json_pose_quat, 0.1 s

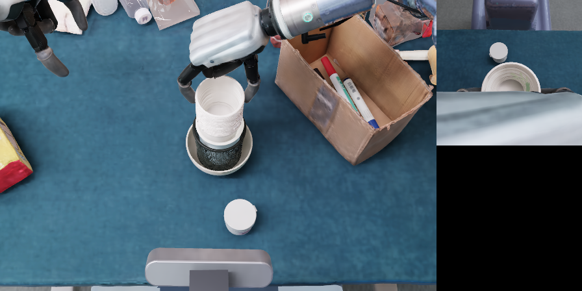R 374 0 211, -51 -2 -86, -5 100 0, 69, tips -17 86 128, -31 145 144, -34 76 91, -46 75 79, -60 76 58. L 403 212 283, -23 -63 -74, 97 -7 -24, 85, tips 6 77 133, 18 154 138, 25 79 87, 42 76 78, 55 79 64. Camera -7 -5 859, 42 1 -91, 4 -100 1
{"right": {"position": [0.374, 0.000, 0.211], "rotation": [0.262, 0.025, -0.965, 0.005], "gripper": 0.069, "thumb": [-0.017, 0.086, 0.128], "index": [-0.031, 0.145, 0.144], "middle": [-0.034, 0.076, 0.091], "ring": [-0.046, 0.075, 0.079], "little": [-0.060, 0.076, 0.058]}, "left": {"position": [0.403, 0.212, 0.283], "rotation": [0.152, 0.654, 0.665, -0.327], "gripper": 0.085, "thumb": [0.006, 0.077, 0.133], "index": [0.018, 0.154, 0.138], "middle": [0.025, 0.079, 0.087], "ring": [0.042, 0.076, 0.078], "little": [0.055, 0.079, 0.064]}}

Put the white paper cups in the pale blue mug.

{"right": {"position": [0.375, 0.001, 0.206], "rotation": [0.261, 0.025, -0.965, 0.004], "gripper": 0.024}, "left": {"gripper": 0.092, "thumb": [0.006, 0.078, 0.132]}}
